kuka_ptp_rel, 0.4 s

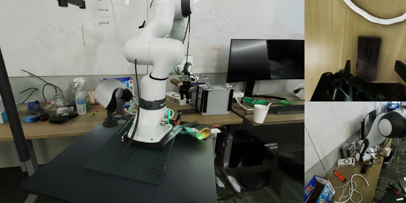R joints -1 36 -6 -123 8 161 41, 555 -78 93, 3 -1 -100, 82 58 2, 88. Camera -705 -222 525, 90 29 -33, 31 -95 0

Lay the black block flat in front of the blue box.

PTP_REL {A1 -0.17, A2 0.08, A3 -0.05, A4 0.32, A5 0.54, A6 -0.07, A7 0.17}
GRIP(87.9)
